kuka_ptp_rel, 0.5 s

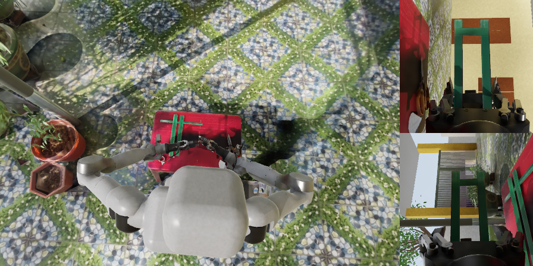R joints -27 41 -64 85 132 -3 -46, 406 -2 177, 47 88 0, 0 0 -100, 83. L joints 25 -41 61 -80 -123 20 50, 377 12 176, 25 -97 -1, 1 -1 100, 66. Camera 50 -19 1378, 31 2 -95, 8 -100 1

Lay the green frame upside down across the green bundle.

R: PTP_REL {A1 0.00, A2 -0.02, A3 0.01, A4 0.05, A5 0.01, A6 0.07, A7 0.03}
R: GRIP(32.4)
L: GRIP(55.0)
